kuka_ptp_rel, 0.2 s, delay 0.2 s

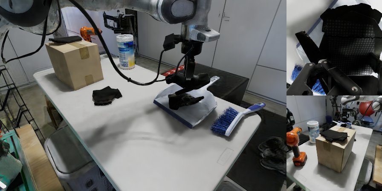R joints -6 44 -27 -62 19 103 23, 696 -282 128, -1 0 -100, 80 60 -1, 71. Camera 165 -593 434, 57 62 -54, 73 -69 -3

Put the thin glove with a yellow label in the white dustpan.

PTP_REL {A1 0.24, A2 0.66, A3 -0.04, A4 -1.25, A5 0.38, A6 1.83, A7 1.01}
GRIP(30.6)
